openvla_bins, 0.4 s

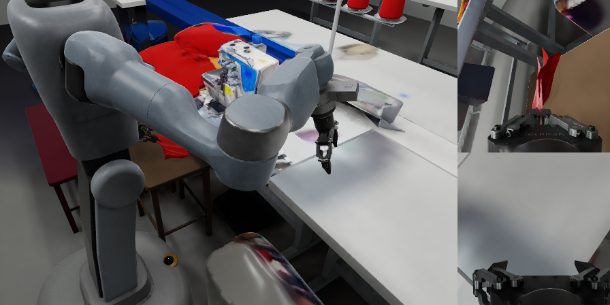R 286 21 943, 34 71 61, -35 70 -62, 103. L -303 -47 1528, 88 39 25, -45 87 20, 4. Camera 751, 0 -79 -61

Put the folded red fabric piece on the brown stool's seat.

128 128 128 128 128 128 255 124 136 129 138 137 119 0
